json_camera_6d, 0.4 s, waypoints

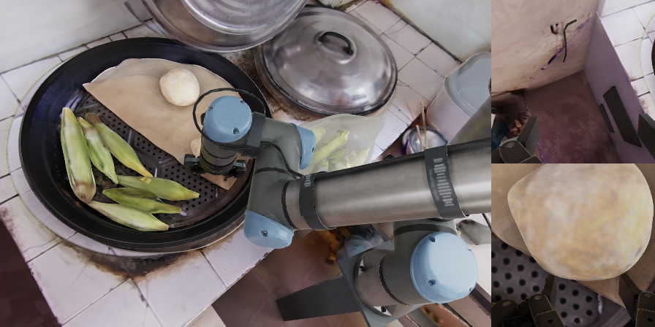R -83 30 806, -18 34 92, 98 10 15, 60. L -652 29 237, -31 -1 95, 92 -24 30, 88. Camera 756, 18 -46 -87
{"right": {"position": [-0.083, 0.030, 0.806], "rotation": [0.043, -0.936, 0.350, 0.983, 0.102, 0.153], "gripper": 0.060}, "left": {"position": [-0.652, 0.029, 0.237], "rotation": [-0.226, -0.970, -0.088, 0.923, -0.243, 0.298], "gripper": 0.088}}

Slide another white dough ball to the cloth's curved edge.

{"right": {"position": [-0.084, 0.012, 0.821], "rotation": [0.042, -0.935, 0.351, 0.983, 0.102, 0.153], "gripper": 0.060}, "left": {"position": [-0.652, 0.029, 0.237], "rotation": [-0.226, -0.970, -0.089, 0.923, -0.242, 0.298], "gripper": 0.088}}
